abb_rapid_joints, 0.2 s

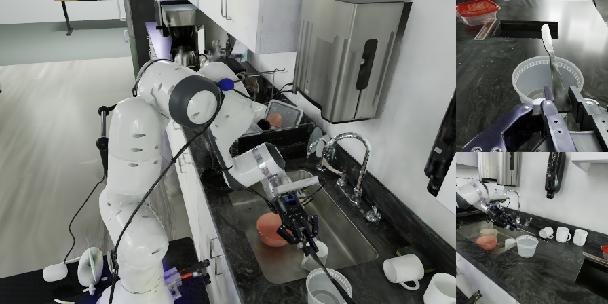R joints 17 11 3 -137 -66 101 -30, 454 -74 124, 8 -92 -38, -100 -8 -3, 19. Camera 49 -616 841, 25 81 -53, 96 -29 0
MoveAbsJ [16.6,11.4,3.4,-137.0,-66.4,100.9,-30.4], vmax, fine, tool0;
g_MoveTo 19.5;

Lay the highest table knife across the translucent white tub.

MoveAbsJ [16.4,13.7,3.0,-136.2,-67.1,101.3,-29.3], vmax, fine, tool0;
g_MoveTo 0.4;
